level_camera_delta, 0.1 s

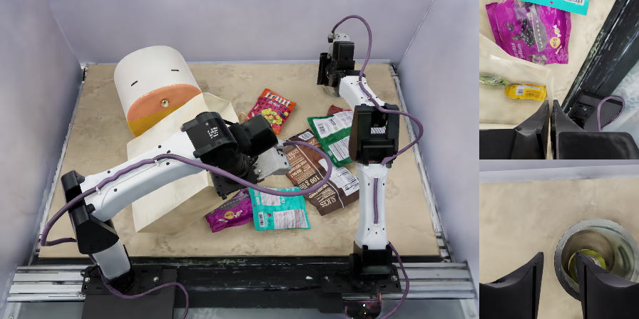R 294 919 833, 2 60 80, 100 0 -3, 36. L -29 731 326, 18 97 13, 33 6 -94, 2. Camera 972, 0 87 48, 100 0 0

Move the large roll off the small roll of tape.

R502503507503500500499 L500500500500500500498
